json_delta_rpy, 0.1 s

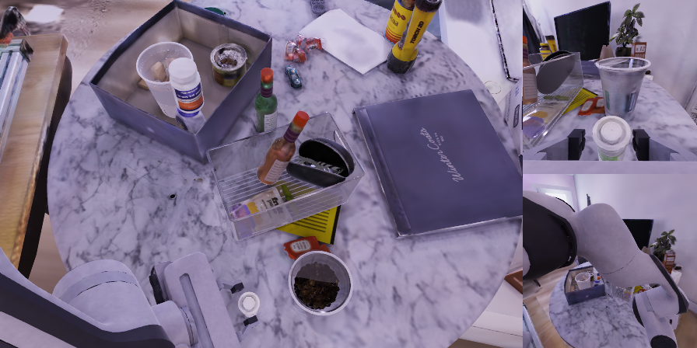R 568 -366 82, 83 31 -45, 35 -94 -1, 45. Camera 593 -433 670, 3 45 -89, 100 -7 0

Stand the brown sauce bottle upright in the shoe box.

{"arm": {"position": {"x": -5.8, "y": 0.7, "z": 7.0}, "rotation": {"roll": -0.2, "pitch": 1.0, "yaw": 0.1}, "grip": 0.60}}
